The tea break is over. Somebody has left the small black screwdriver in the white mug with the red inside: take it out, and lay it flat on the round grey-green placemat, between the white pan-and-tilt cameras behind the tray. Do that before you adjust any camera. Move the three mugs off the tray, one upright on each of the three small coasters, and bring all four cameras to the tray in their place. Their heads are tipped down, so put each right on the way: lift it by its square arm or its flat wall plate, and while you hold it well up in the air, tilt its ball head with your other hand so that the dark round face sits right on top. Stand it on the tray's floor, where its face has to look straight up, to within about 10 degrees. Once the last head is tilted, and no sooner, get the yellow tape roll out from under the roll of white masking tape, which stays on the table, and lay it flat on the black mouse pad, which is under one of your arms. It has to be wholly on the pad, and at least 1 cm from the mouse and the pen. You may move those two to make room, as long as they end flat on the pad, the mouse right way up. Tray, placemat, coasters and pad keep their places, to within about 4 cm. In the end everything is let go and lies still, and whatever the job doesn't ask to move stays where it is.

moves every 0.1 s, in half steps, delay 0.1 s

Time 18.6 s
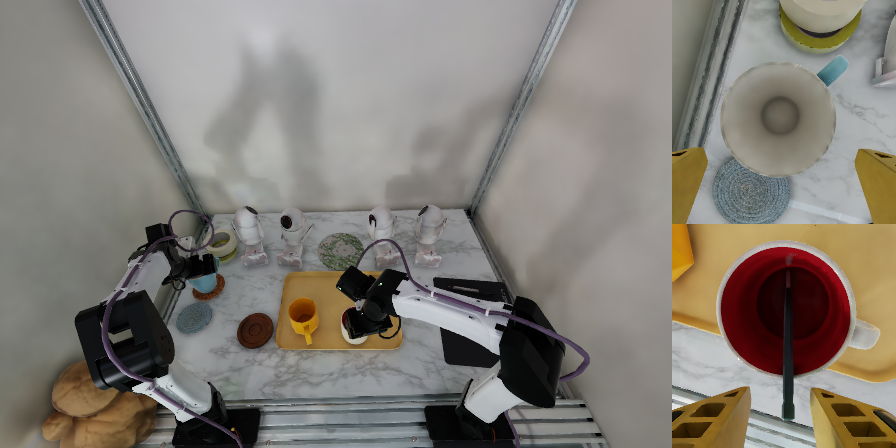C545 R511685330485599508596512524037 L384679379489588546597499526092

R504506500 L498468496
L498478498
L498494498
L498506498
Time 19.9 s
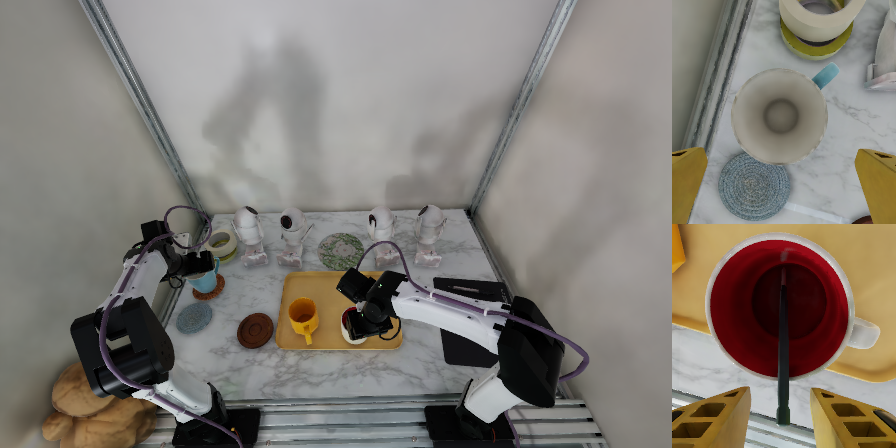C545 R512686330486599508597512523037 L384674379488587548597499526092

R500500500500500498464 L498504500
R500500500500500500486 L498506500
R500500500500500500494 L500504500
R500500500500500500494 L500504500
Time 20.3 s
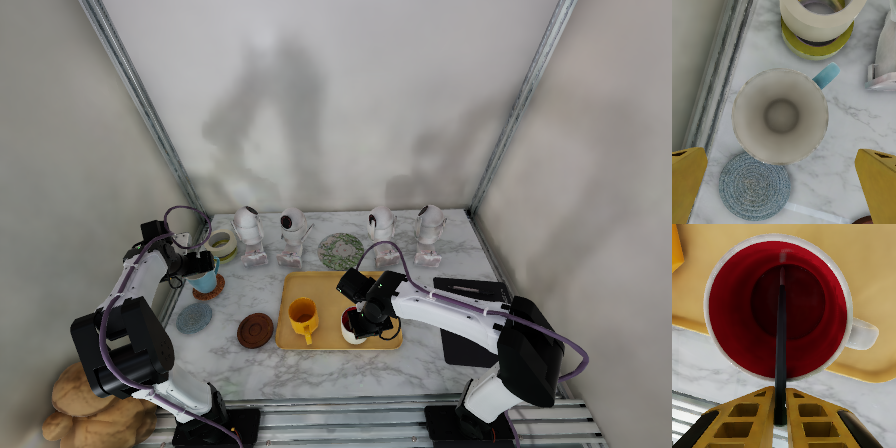C545 R512686330486599509597511523007 L384674379488587548597499526092

R500500500500500500494 L500504500
R501480494 L525506491
R505458487 L550506480
R506430481 L567506472498498498500
R506404477 L577492471
R506406477 L558480479506494499500
R513400476 L547484475504492500500
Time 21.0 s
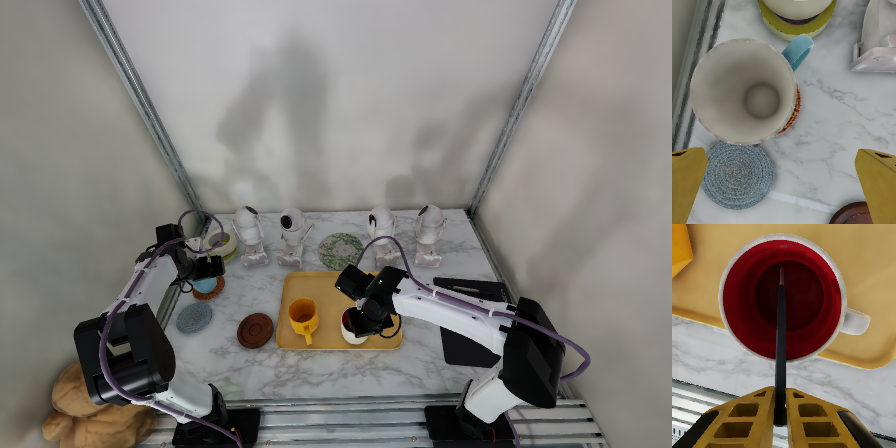C545 R511680329487599508597511523007 L393676376489588546597500524092

R519398476504500502494 L543492473502492498500
R521388475 L551498470500492498500
R520406478506498503494 L541498473500494498500
R523410493506500501494 L543496473500494498500
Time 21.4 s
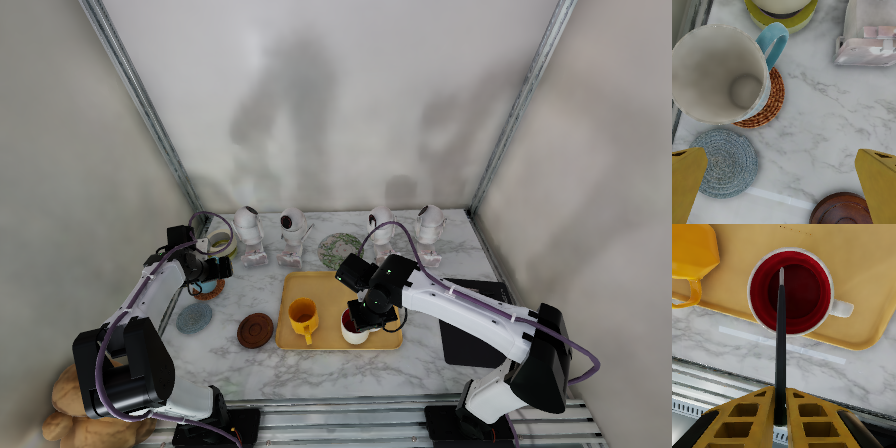C545 R512667328486598510597512523007 L400675374488587547597500525092

R525414509506500501494 L543496469500492498500
R521402528508500501494 L553498466500494498500
R519430522506498499494 L541498469498494498500
R517468540506496495494 L537498470498492498500
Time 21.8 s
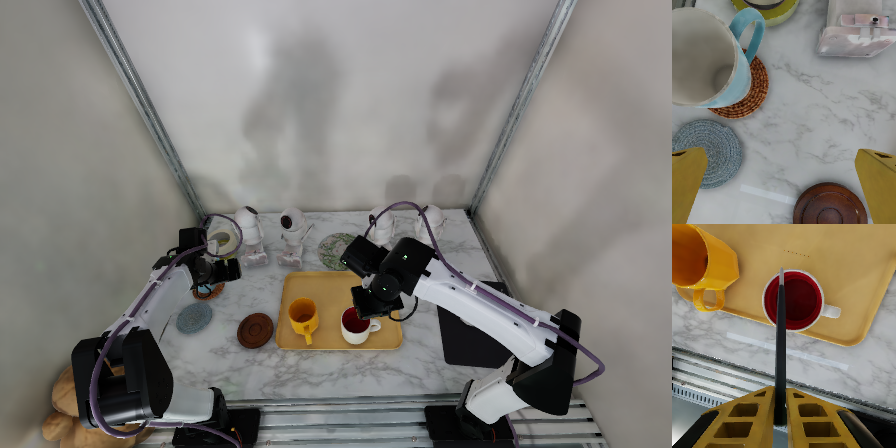C545 R512653330482597515596514523007 L406675372488587548597499524092

R514498555503496494494 L537498468498492498500
R505500580508496495494 L548500462498494498500
R499492564510496499494 L536498466498494498500
R491498563514494502494 L535500468498492498500
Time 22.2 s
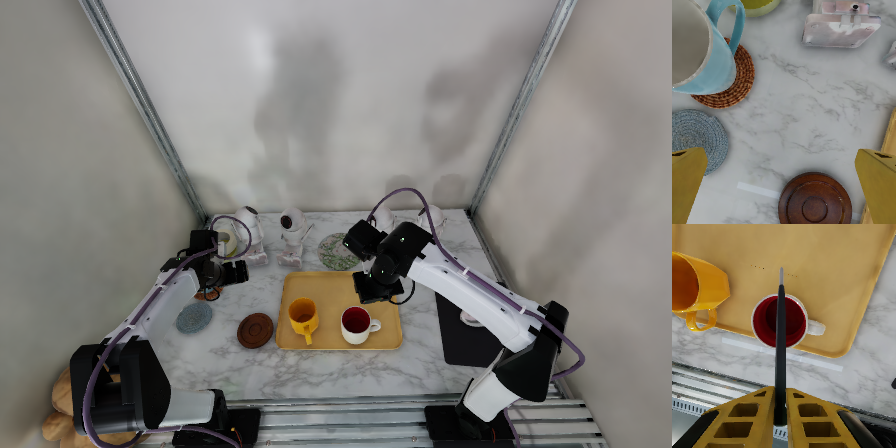C545 R514654339486598515597511521007 L412675369489587548597499525092

R484506570517492506494 L534500466498492498500
R476516591521494508494 L546502463498492498500
R479514579519496506494 L534502466498494498500
R474518577521496506494 L532500466498492498500
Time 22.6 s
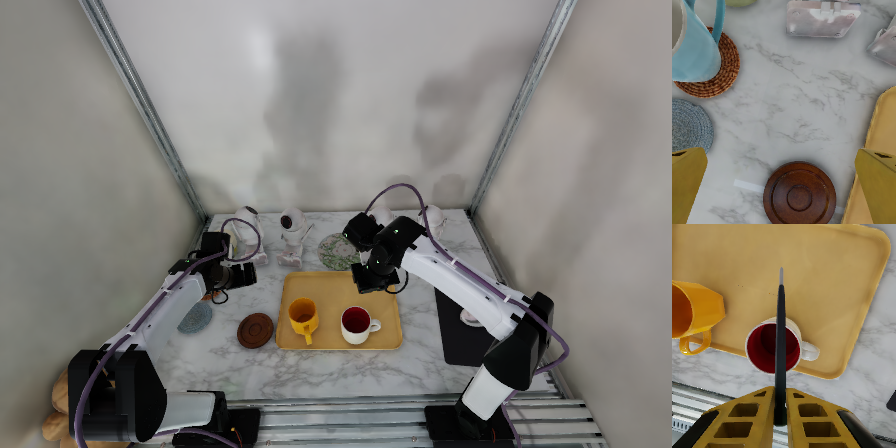C545 R514657348486597519597510522007 L419674367489587547597499525092

R473522580523496506494 L532502464498490500500
R474534589525496505494 L544502461498492500500
R478532575519496504494 L532502464498492500500
R478532577521498504494 L526502465496492500500
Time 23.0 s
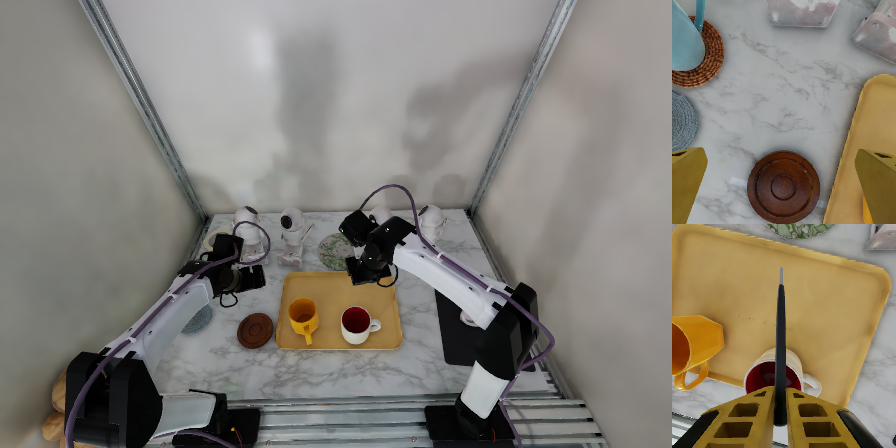C545 R511662357485595526597509523007 L426674365489587547597498525092

R475528583525498505494 L528502465496490500500
R474536593529498505494 L540502461496492500500
R478528577523498506494 L528500467498492500500
R479528581525498505494 L525498469500490500500
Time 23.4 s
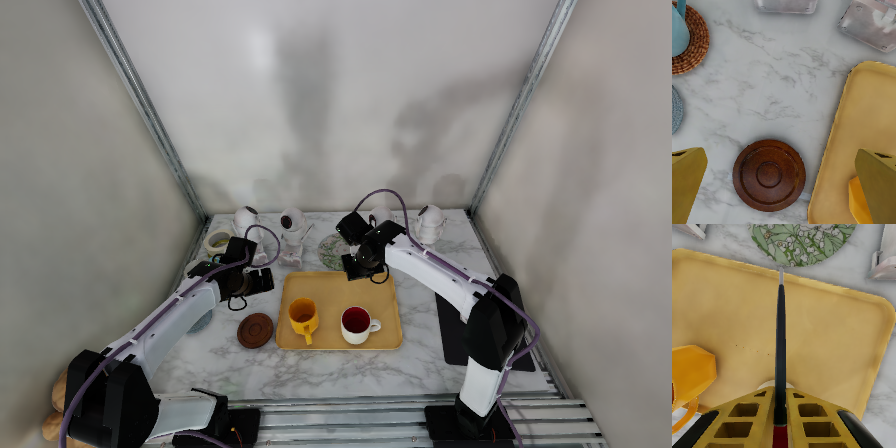C545 R508669367485593532597508523007 L432675362489588546597499525092

R477526587529498505494 L525498469500490502500
R477534597533498504494 L536498464500492502500
R481528581527498503494 L525498469498492502500
R481528583529500505494 L523498469498490502500
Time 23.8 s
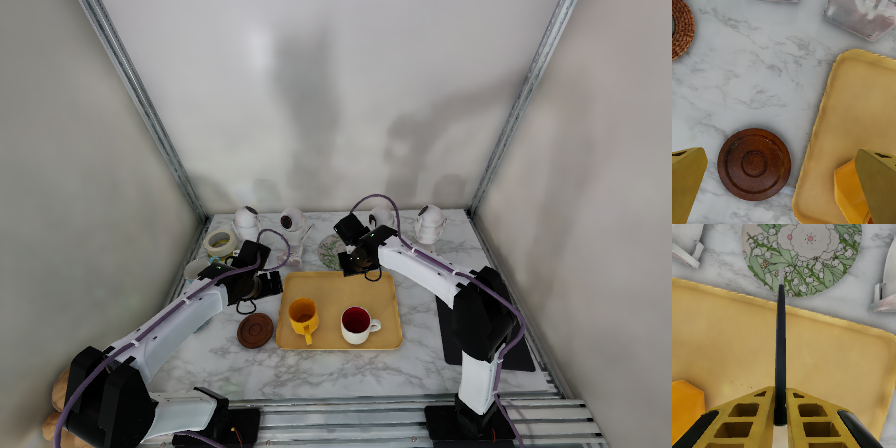C545 R506676376485590540597506523007 L438675359489588546597499525092

R480524589533500506494 L525498471498490502500
R479532599535500506494 L537496470500492502500
R485526582529500505494 L526496477500492502500
R485526584533500504494 L524496479500490502500
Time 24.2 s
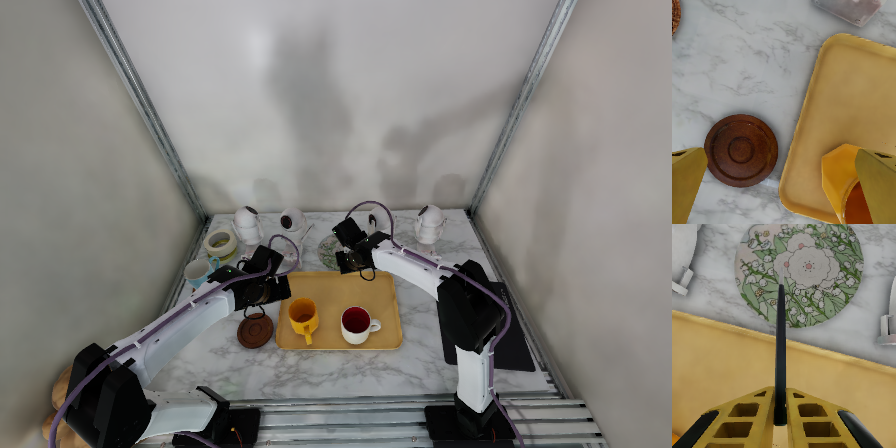C545 R504683386484586549597505523007 L444675355490588546597498525092

R485524586537500504494 L526498479498490502500
R483532597541500506494 L538498478498492502500
R487524582533500504494 L526498483498492502500
R488530576535502504494 L526498483500490504500
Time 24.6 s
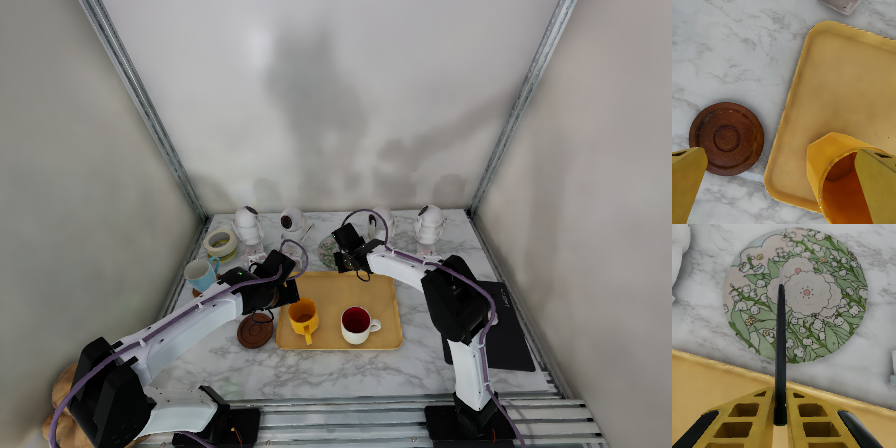C545 R503691395485580557597502523007 L450676353490588546597498526092

R488530576541502506494 L528498481500490504500
R486542576545502507494 L538500478500492504500
R491532563537502506494 L524498483498492504500
R492514551529502505494 L524500481498490504500
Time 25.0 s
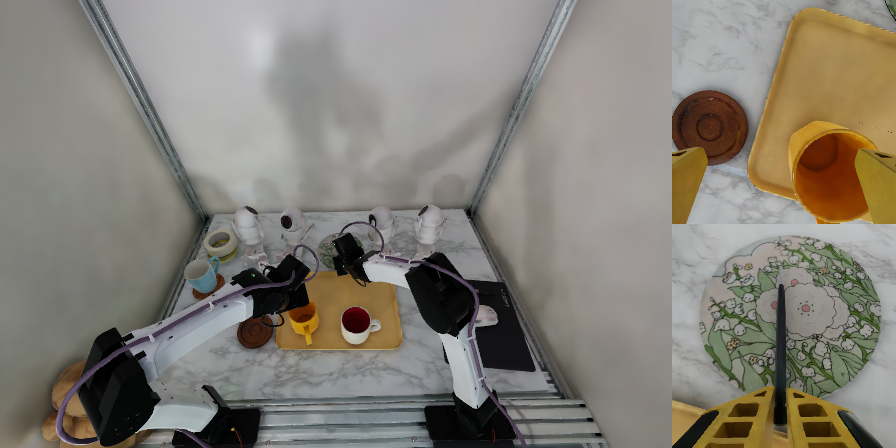C545 R502701401485574566597499522007 L457676350490589545597497526092

R491490543525500507494 L528500481501490506500
R494490535521500506494 L536502476501492506500
R497496528517500504494 L520500482501492506500
R500502522512500503494 L511498487501492506500
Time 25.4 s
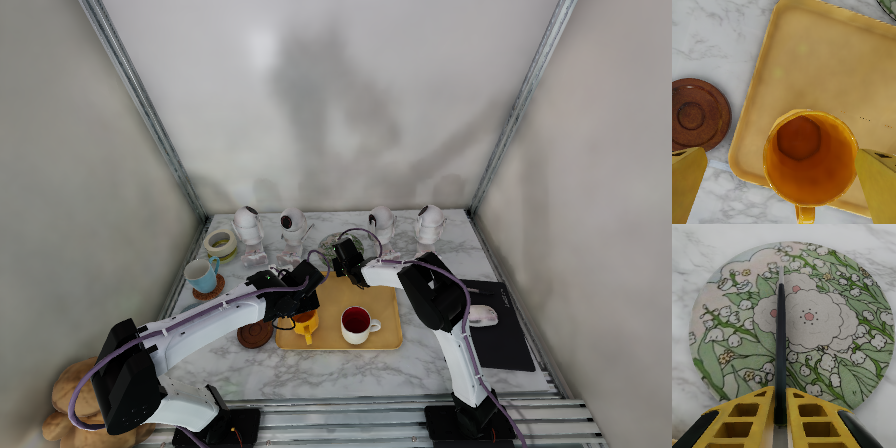C545 R501704404484569571598500522007 L463677348491589545596497526092

R500498520510500503494 L507498489501492506500
R500496520510500503494 L513500487501494506500
R500496520510500503494 L513500487501494506500
R500498518510500501494 L509500487501494506500
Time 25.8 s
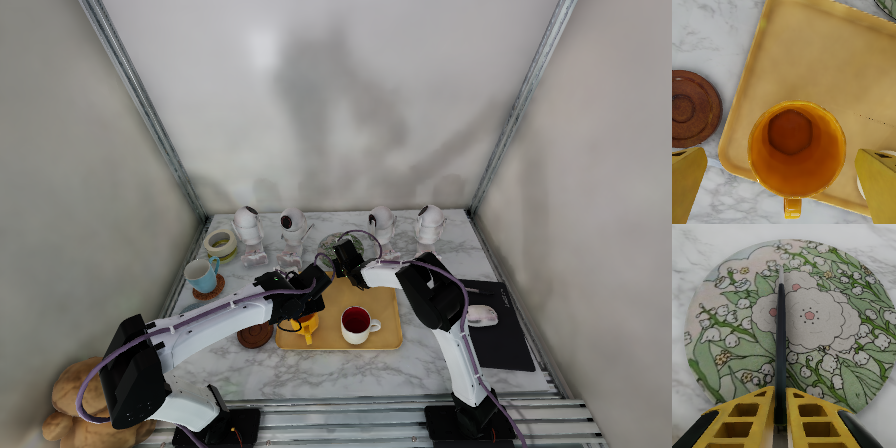C545 R501705405484568572598500522007 L466677347490589545596496528092

R500498518510500501494 L507498489501494506500
R500498518510500501494 L507498489501494508500
R500498516510500501494 L505498489501496508500
R500496516508500501494 L499498492501496508500
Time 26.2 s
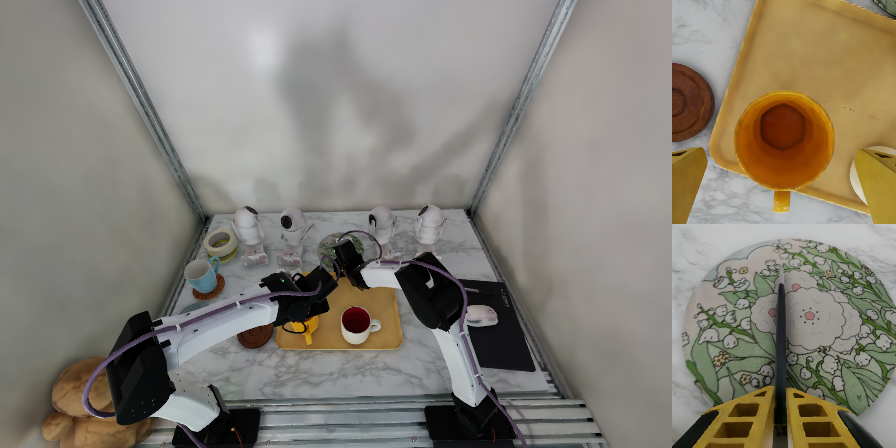C545 R501705405484568572598500522007 L469678346491589545596496528092

R500496516508500501494 L493498493499496508500
R500494516508500501494 L491498495501496508500
R500494516508500503494 L491498495501496508500
R500494514508500501494 L489498493501496508500
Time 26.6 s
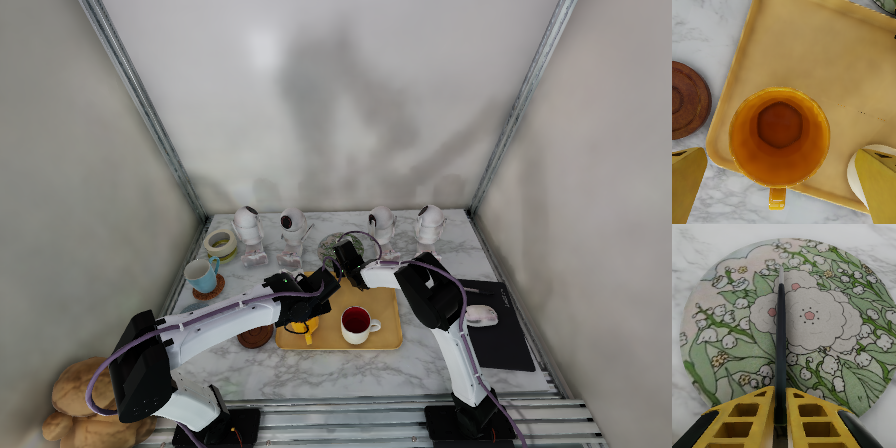C545 R501706405484567572598499522007 L470678346490589545596496529092

R501492512506500501494 L489498493501496508500
R501494508 L491498495499498508500
R500498504 L494498497
L496498498
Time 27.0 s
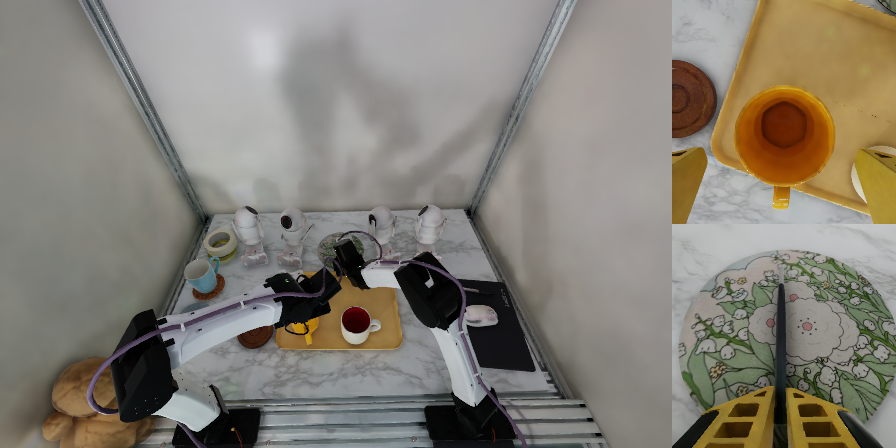C545 R501705407484565574598499522007 L469678345488588545595498530092

hold
hold
hold
hold
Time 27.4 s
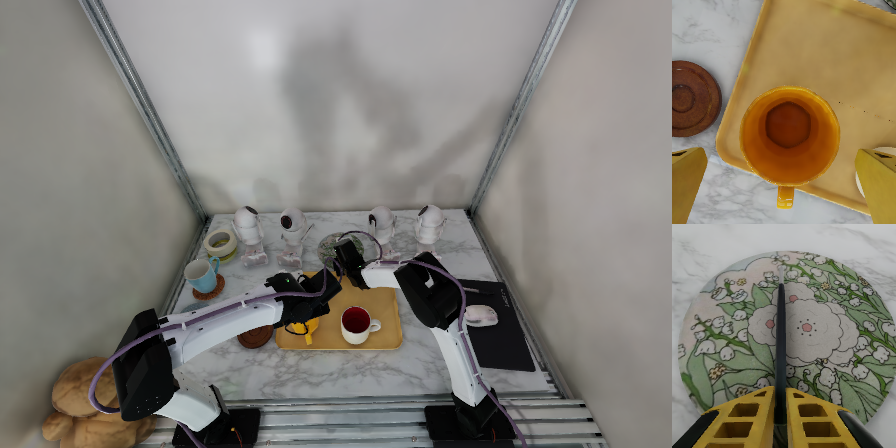C545 R501705407484565574598499522007 L469678345486588545595500530092

hold
R500500498500500500524
R500500498500500500524
R500500498500500500518
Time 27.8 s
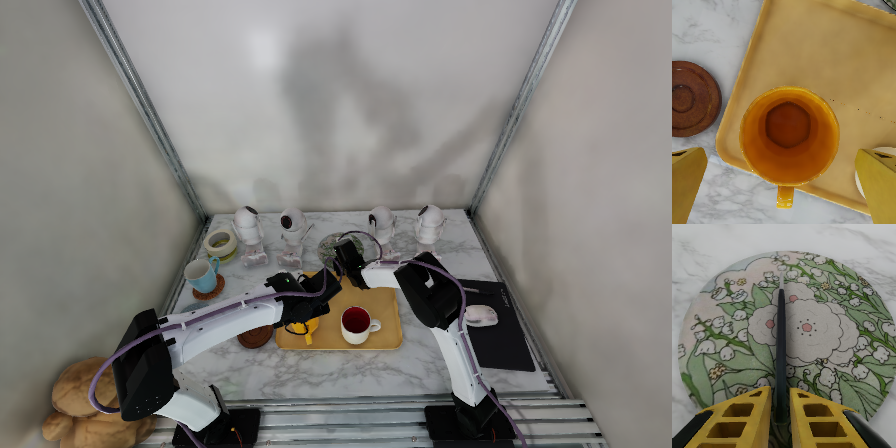C545 R501705407484565574598499522020 L469677345486588545595500530092

hold
hold
hold
R503482492 L504520504
R506464483 L507540505
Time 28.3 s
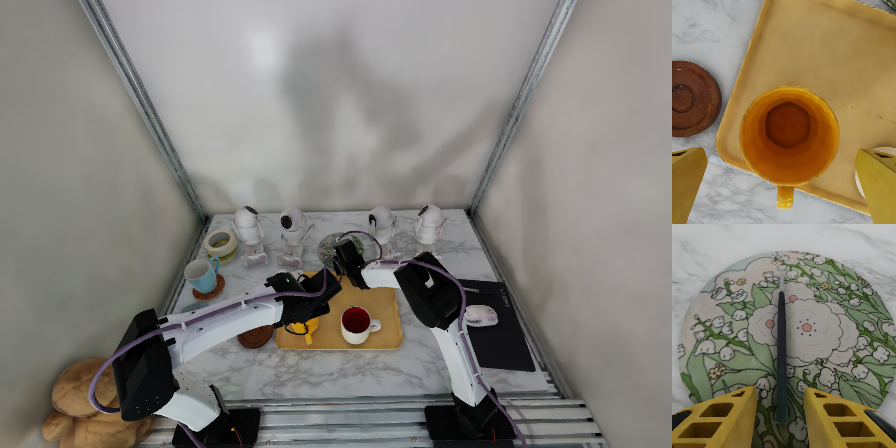C545 R502705407484565574598499522029 L469677345486588545595500530092

R506462485 L507540505
R506440485 L504546504
R506428485 L502544502
R506420483 L502544502
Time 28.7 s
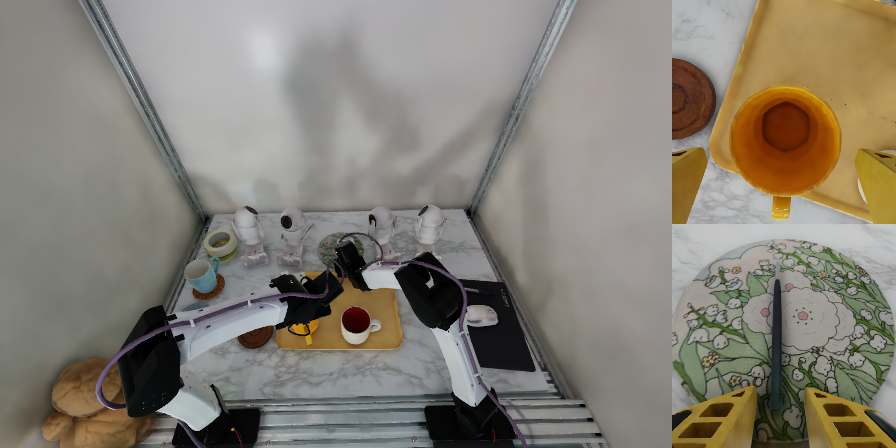C545 R503706405485566573598498521029 L469681346486588545595500530092

R505426489 L500536500
R505434487 L498534504502500500500
R507442487 L497532506
R506446483 L493536509502498502500
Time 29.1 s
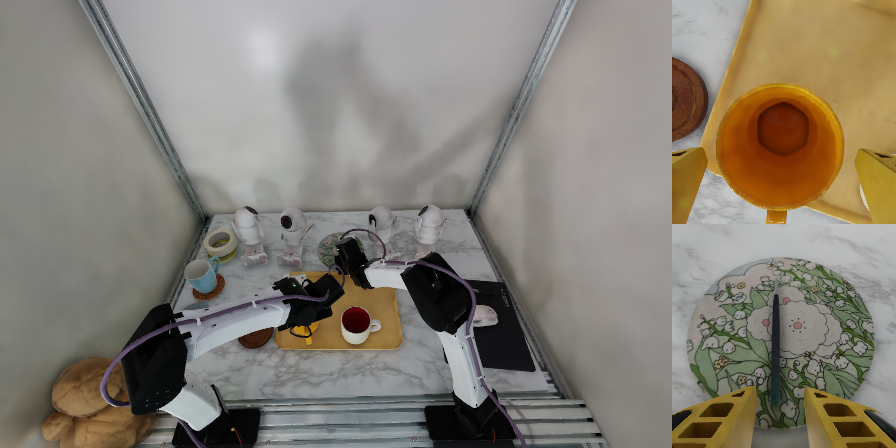C545 R504701405485565574598499521029 L470684346486588545595500530092

R506442485 L491534509502498504500
R504438485 L491534511504500504500
R504436485 L489532511505500506500
R503442488 L489528509
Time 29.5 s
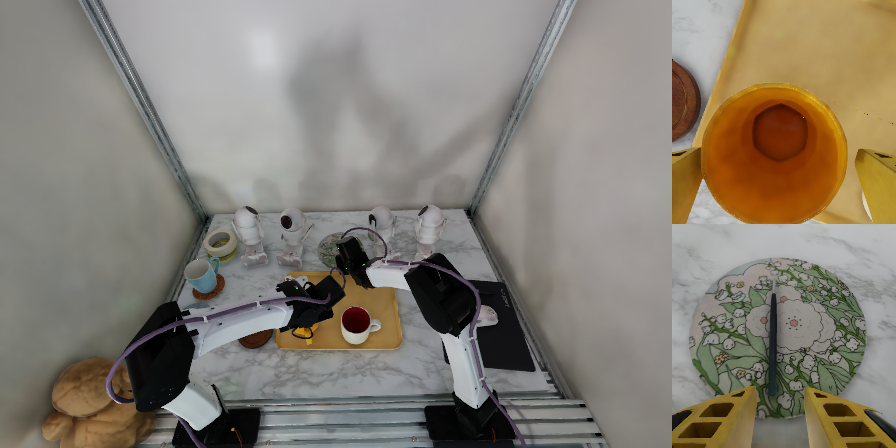C545 R504698404485566574598498521029 L471687347486588546595499530092

R503448488 L489524507
R501454490 L487520506
R501458490 L486518504
R501456490 L486518502
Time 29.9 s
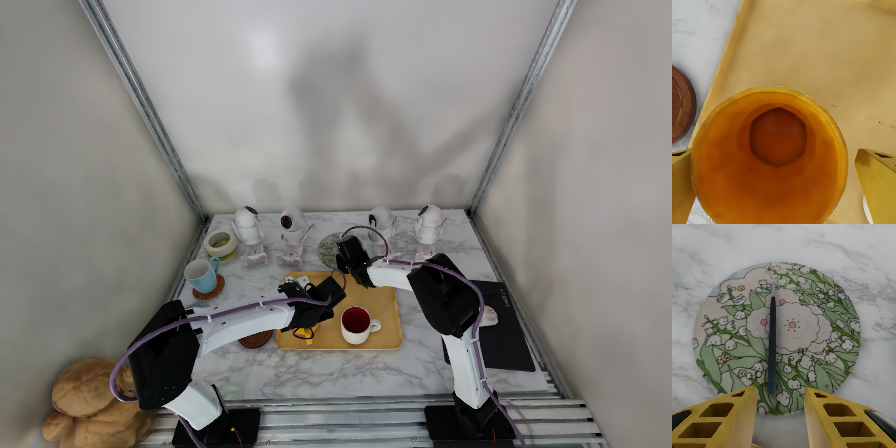C545 R505697403485566574598498521029 L471688348486587547595499530092

R499456492 L486518502
R497458494 L486518502
R496472496 L488514501
R496490496 L492508503
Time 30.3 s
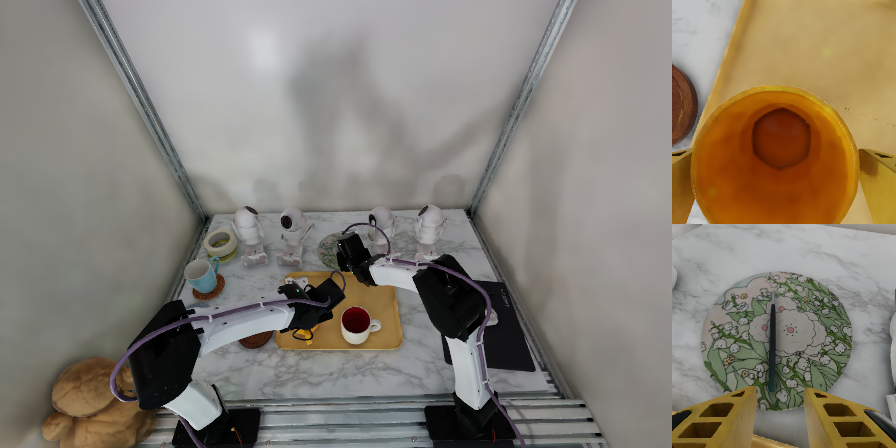C545 R505693403485565574598499521029 L470690347485587547595500530092

R496504496 L496502502
R496504498
hold
hold
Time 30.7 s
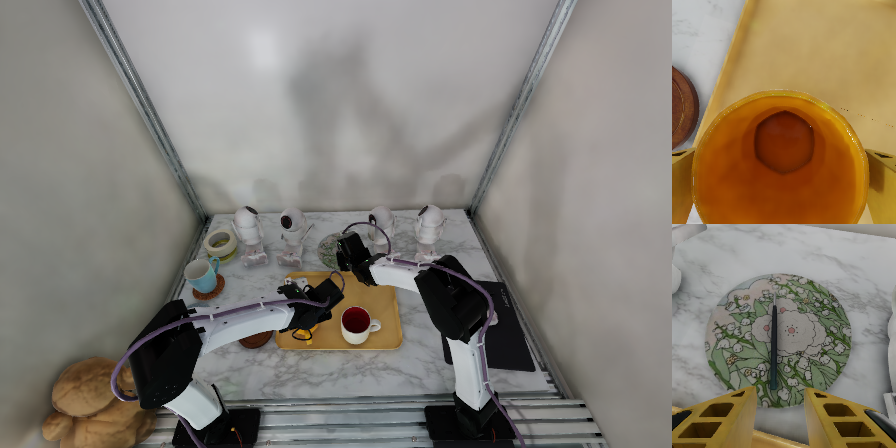C545 R505691402485565574598499521029 L469690348484587547595501530092

hold
R498502502500500502540 L500500500500500500460
R498502502500500502540 L500500500500500500460
R498502502500500502540 L500500498500500500460
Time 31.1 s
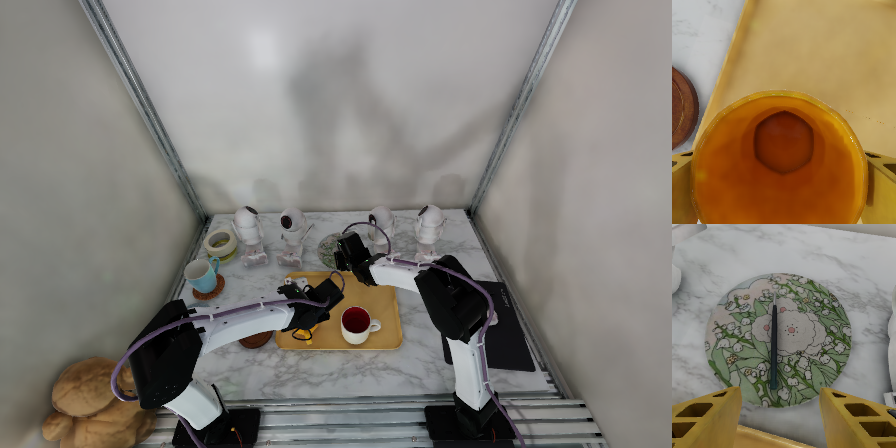C545 R505691402485565574598499521058 L469690348484587547595501530081

R498502502500500502525 L500500498500500500460
R498500502500500502515 L500500498500498500460
hold
hold
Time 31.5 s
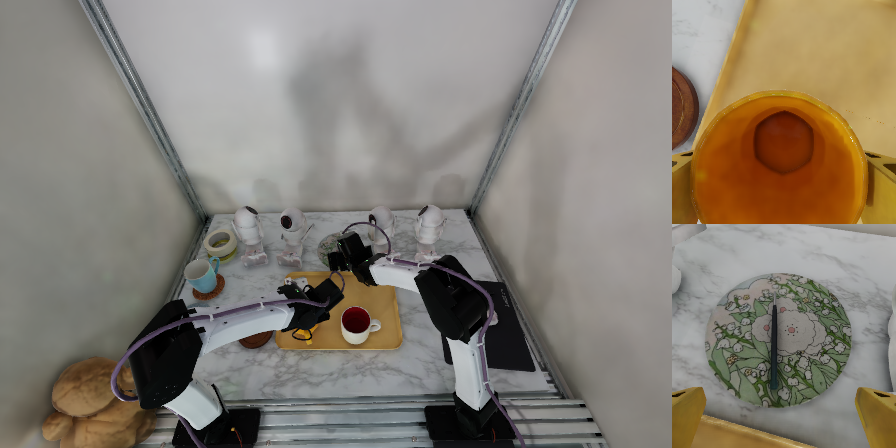C545 R505691402485565574598499521093 L469690348484587547595501530081

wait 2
R521486486500502500500 L500478500
R541470467498504500500 L500458500
R559456453496506498500 L500428502
R565440451496510500500 L504400504
R554448464496510500500 L511398509505500493490
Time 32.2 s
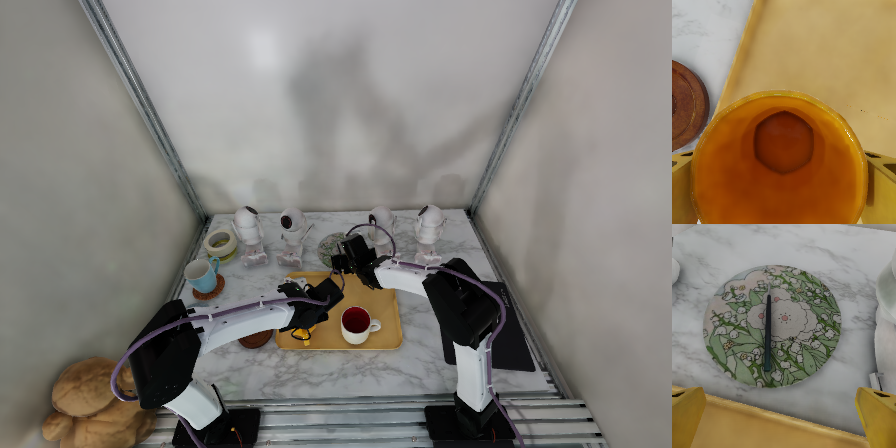C545 R508688397485566574598499520093 L468688347481587545595505530081

R558468463492510497500 L483404508507500491490
R562488461487510493500 L448414504505500493490
R569494452485510492500 L424412502505500493490
R556494464489510493500 L442428500505502493490
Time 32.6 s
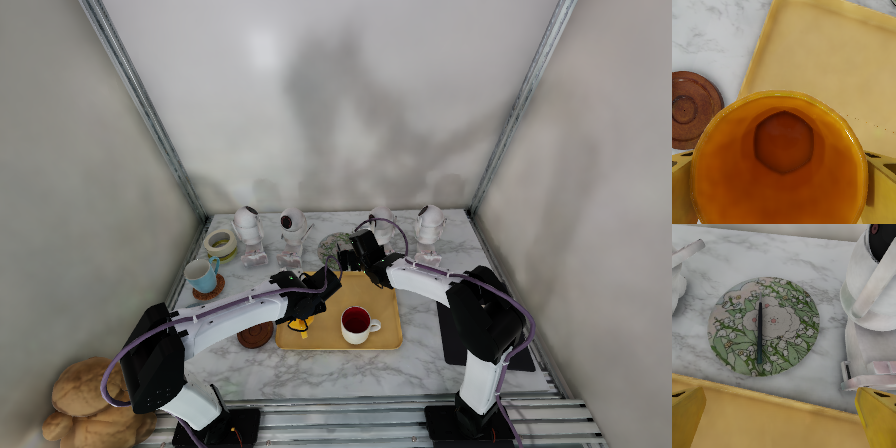C545 R514680393486566574599501517093 L465679349482587546595503532081

R555488466491508495500 L439450497504506496490
R555486466491508495500 L433470495500510498490
R564486459489510493500 L417474499500508496490
R556488464491508495500 L438466503503508494490
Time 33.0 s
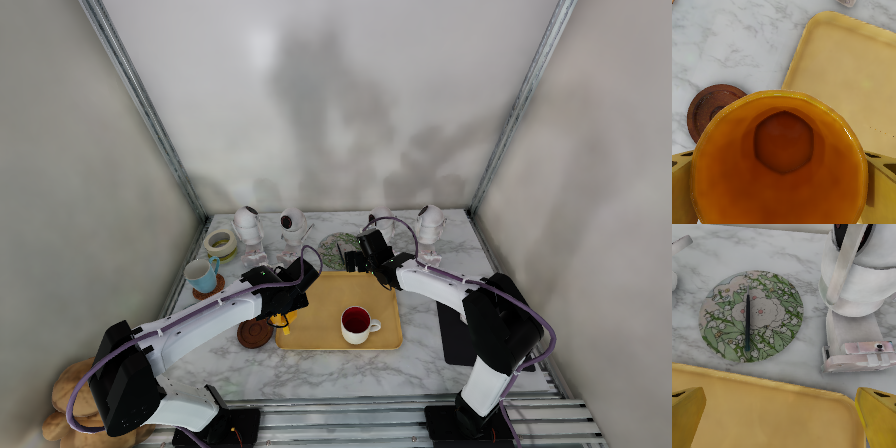C545 R520677389489568573599501514093 L453675349480588544594504534081

R554488464491508495500 L444462504505512491490
R558492459489508493500 L444466506505514491490
R564490457489508493500 L430472508505512491490
R556492462489508495500 L449470512509512491490
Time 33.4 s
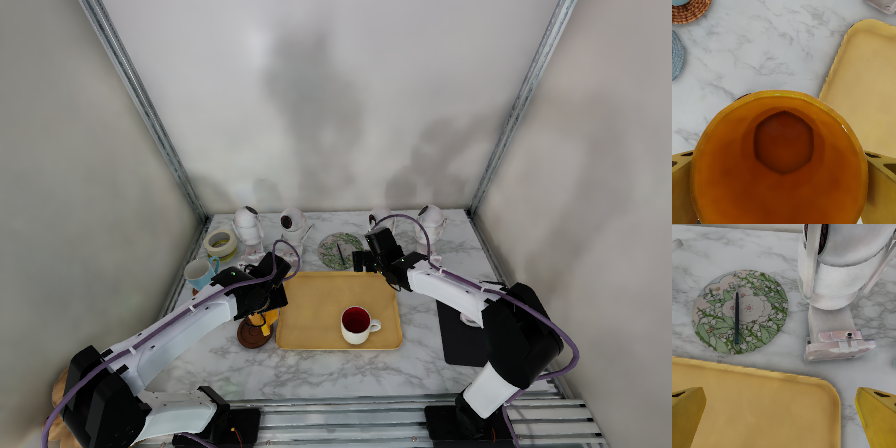C545 R525673385491568572599501511093 L439674348479589541594506535081

R554492462489506495500 L456468517511514491490
R554494460489506495500 L454468523513516489490
R559494453487506493500 L439466527515514488490
R550496458489504495500 L457464527517514490490
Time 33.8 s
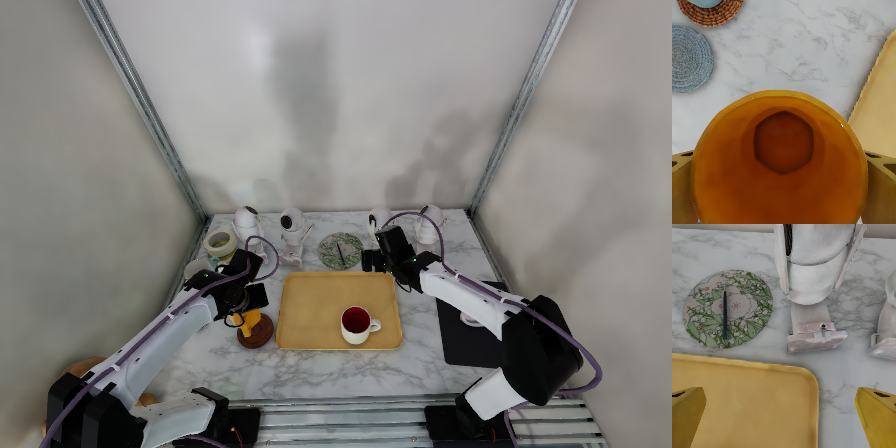C545 R532668382494569572600500508093 L427674348479590537593507536081

R550494458489504495500 L461464530519518490490
R551498456487502495500 L457466533519518490490
R557496453487502495500 L440466537521516490490
R546500459487500495500 L456462535521516494490
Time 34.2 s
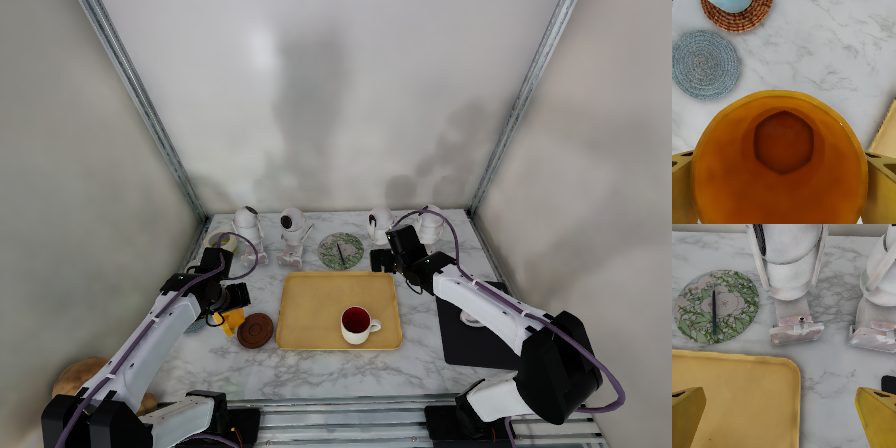C545 R538664378497570572600500504093 L415674348481592535593506537081

R544500457487500495500 L458460539523520493490
R543502455485498496500 L455462543525520493490
R551498452485498496500 L437462547525518493490
R544500457487498495500 L451462548526518497490
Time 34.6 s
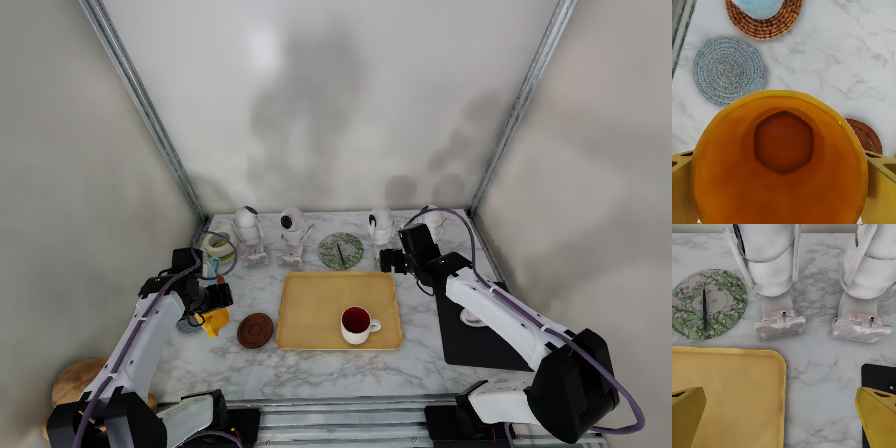C545 R545661374499571571600501501093 L404675348483592534593504537081

R541500455487496495500 L452466554524520499490
R541502455487496495500 L446464560526520499490
R549498452487496495500 L429462564528518499490
R538500458489496495500 L439454565530516503490
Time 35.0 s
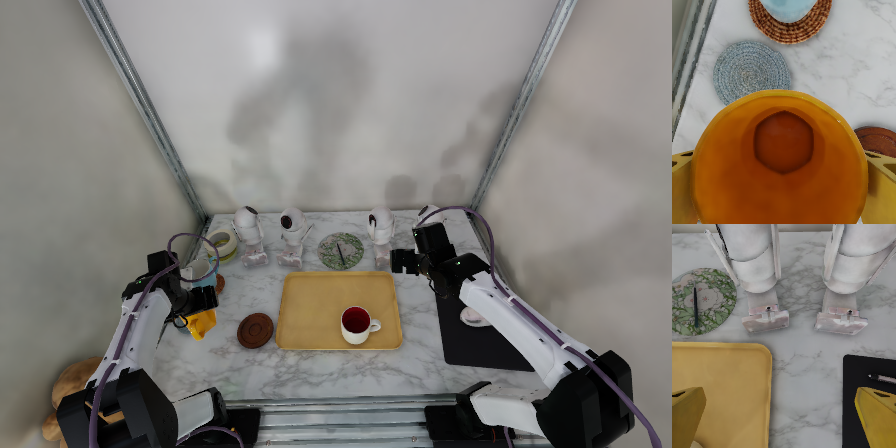C545 R551657371500571570600501499093 L394678347485594532593502537081

R537498456487496495500 L443458571533518504490
R539498453487494495500 L442470573535520506490
R549492450488496497500 L430484572533518504490
R553480448490494497500 L443482567533514506490
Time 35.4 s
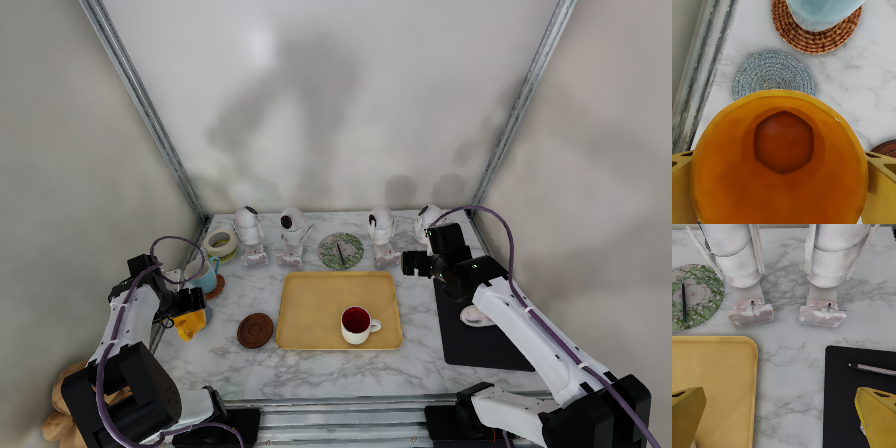C545 R558655366502573569600500497093 L384682349487594532593501536081

R547476449492492499500 L469476562533516506490
R539476453492492499500 L491466559533516506490
R520482466494490499500 L498468553529514505490
R515484468494490499500 L499470544525512503490
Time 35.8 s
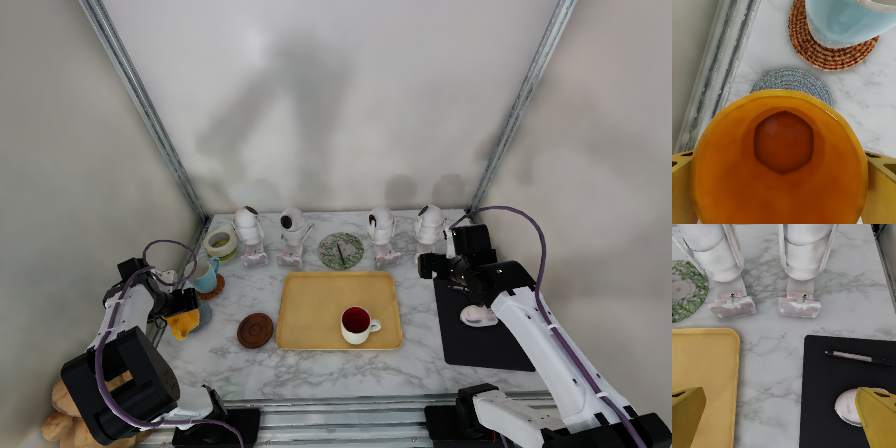C545 R567651361504574567600499495093 L379684351486593535594501534081

R513486470494490499500 L499470544525512503490
R517484472496492500500 L499470544525510503490
R513480474498492500500 L501470542525510503490
R509482477498492500500 L501470542524510501490
